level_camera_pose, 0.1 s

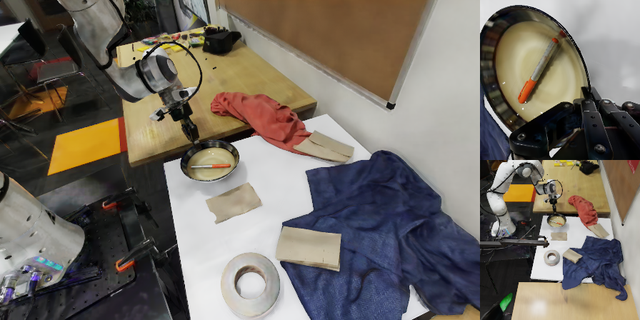R -208 583 657, 30 85 -44, -48 53 70, 4. Camera 683, -6 71 70, 100 9 0
R448646414530585456452553570004

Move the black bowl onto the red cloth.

R464643419530585456452553570000
